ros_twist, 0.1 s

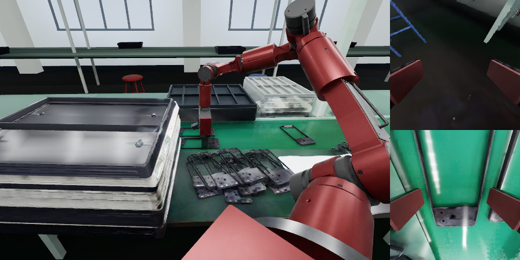R 497 -577 8, 0 0 -100, 67 -74 0, 92. L 575 406 -357, 75 -2 -66, -2 -100 1, 91. Base. Head -48 30. Camera 67 -39 456, 58 -64 -50, -74 -67 0

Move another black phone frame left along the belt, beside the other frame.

right_twist: {linear: {x: -0.002, y: -0.005, z: 0.059}, angular: {x: 0.00, y: 0.00, z: 0.00}}
right_gripper: {position: 0.092}
left_twist: {linear: {x: 0.000, y: 0.000, z: 0.000}, angular: {x: 0.00, y: 0.00, z: 0.00}}
left_gripper: {position: 0.091}
cmd_vel: {linear: {x: 0.000, y: 0.000}, angular: {z: 0.00}}
head: {pan: 0.00, tilt: 0.00}
